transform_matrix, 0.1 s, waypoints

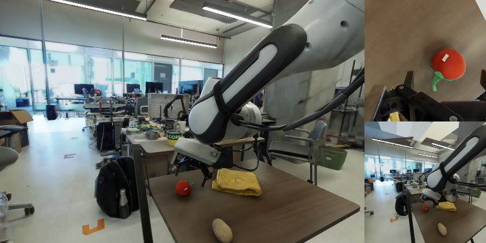R 754 272 65, 28 10 -96, 59 77 25, 89. Camera 263 526 361, 90 -40 -17, -40 -92 4
matrix: -0.758 0.591 0.276 0.754 0.633 0.768 0.096 0.272 -0.155 0.248 -0.956 0.065; gripper: 0.089

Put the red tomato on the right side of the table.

matrix: -0.756 0.585 0.295 0.767 0.633 0.767 0.101 0.277 -0.168 0.263 -0.950 0.039
